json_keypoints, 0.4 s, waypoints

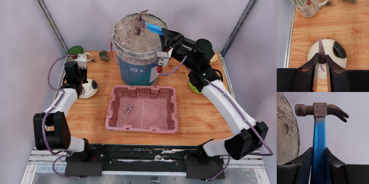R 390 -71 485, 61 78 14, -1 -17 99, 25. L 414 353 173, 87 12 -48, 2 -98 -21, 14. Camera -175 5 968, 51 3 -86, 2 -100 -2
{"right": {"points": [316.4, -164.6, 468.4, 389.9, -67.3, 463.1, 389.3, -74.6, 507.2]}, "left": {"points": [309.9, 338.2, 231.0, 414.2, 336.2, 169.2, 413.4, 369.8, 176.4]}}

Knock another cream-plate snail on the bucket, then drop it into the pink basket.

{"right": {"points": [316.5, -164.6, 468.4, 389.8, -69.3, 475.3, 389.5, -72.6, 495.1]}, "left": {"points": [347.3, 320.4, 365.3, 450.2, 292.7, 309.4, 458.4, 306.6, 321.2]}}
